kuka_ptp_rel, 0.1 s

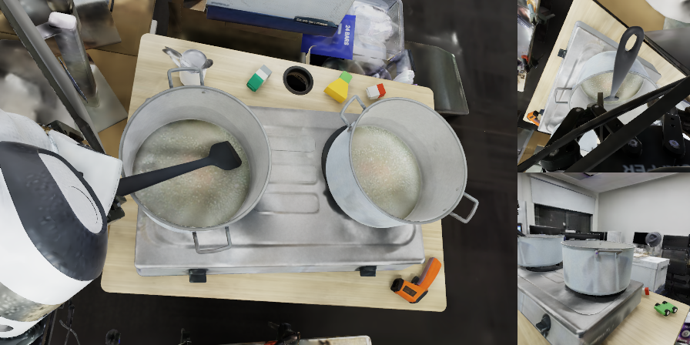R joints -15 -11 50 -100 -9 92 98, 441 278 409, 15 -26 -95, 88 47 1, 65. Camera 306 200 983, 24 -24 -94, -5 -97 23

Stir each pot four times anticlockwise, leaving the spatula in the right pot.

PTP_REL {A1 0.13, A2 0.12, A3 0.02, A4 0.08, A5 -0.09, A6 -0.04, A7 0.14}
GRIP(65.6)
